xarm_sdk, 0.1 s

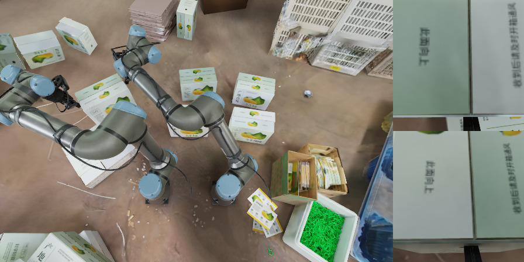R 574 384 340, -25 45 -86, 80 59 7, 0. L 402 616 343, 19 -27 -94, -81 -59 0, 0. Camera -175 -43 1151, 46 1 -89, 1 -100 0
right.set_servo_cartesian([574.1, 383.7, 339.5, 175.1, -30.9, 128.7])
right.set_gripper_position(2)
left.set_servo_cartesian([401.7, 616.3, 342.5, 179.8, -19.2, -53.6])
left.set_gripper_position(0)

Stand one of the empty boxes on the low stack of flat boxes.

right.set_servo_cartesian([561.7, 398.2, 329.9, 175.5, -31.2, 129.3])
right.set_gripper_position(1)
left.set_servo_cartesian([389.7, 623.7, 335.2, 179.7, -19.6, -52.9])
left.set_gripper_position(4)
